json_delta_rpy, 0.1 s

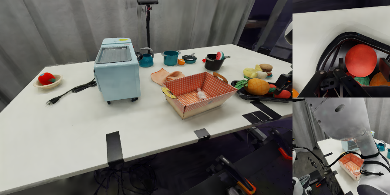R 311 -359 44, 2 1 -100, 22 98 1, 62. Camera 147 383 393, 72 -28 -63, -39 -92 -4

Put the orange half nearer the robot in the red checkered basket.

{"arm": {"position": {"x": 1.1, "y": -4.1, "z": 14.9}, "rotation": {"roll": 0.1, "pitch": 0.1, "yaw": -1.0}}}
